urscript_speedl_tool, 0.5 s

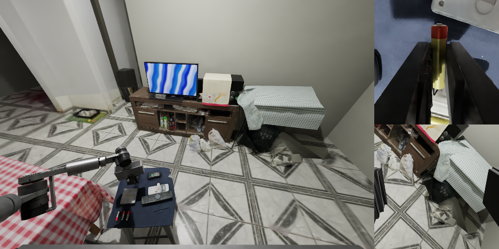R 516 59 269, -1 47 88, 77 -57 30, 72. L -340 760 454, -5 100 7, -94 -2 -35, 9. Base. Camera 822, 0 58 81, 100 1 0

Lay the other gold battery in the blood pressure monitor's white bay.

speedl(in_tool([0.000, 0.000, 0.000, 0.00, 0.00, 0.00]), a=5) # right
rq_move(1) # right
speedl(in_tool([-0.002, -0.001, -0.035, 0.00, 0.00, 0.00]), a=5) # left
rq_move(241) # left
set_base([0.000, 0.000, 0.000])
